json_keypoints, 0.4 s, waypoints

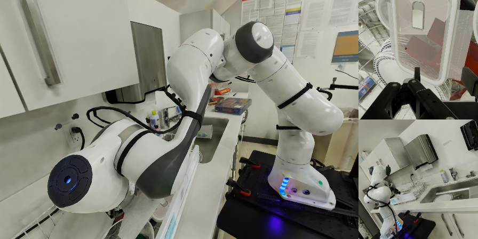R 412 453 281, 37 -52 -77, 18 85 -49, 60. Camera 46 682 690, 55 -75 -36, -82 -57 -7
{"arm": {"points": [367.9, 514.9, 374.0, 404.9, 418.4, 301.0, 419.3, 487.1, 261.8]}}

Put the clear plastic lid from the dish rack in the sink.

{"arm": {"points": [375.9, 543.0, 365.6, 413.6, 443.7, 297.1, 429.6, 510.1, 256.0]}}
